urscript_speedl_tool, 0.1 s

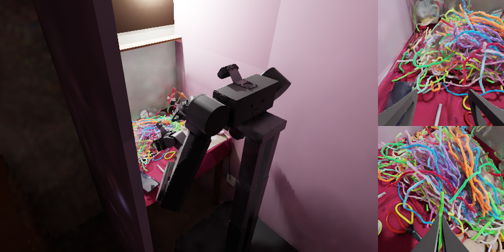R -96 766 1187, -72 70 -3, -6 -1 100, 3. L -171 773 976, -68 54 50, 61 2 79, 69. Camera 944, 0 56 83, 100 0 0

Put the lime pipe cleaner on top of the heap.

speedl(in_tool([0.081, 0.019, 0.010, 0.01, 0.03, -0.07]), a=5) # right
rq_move(254) # right
speedl(in_tool([0.000, 0.000, 0.000, 0.00, 0.00, 0.00]), a=5) # left
rq_move(77) # left
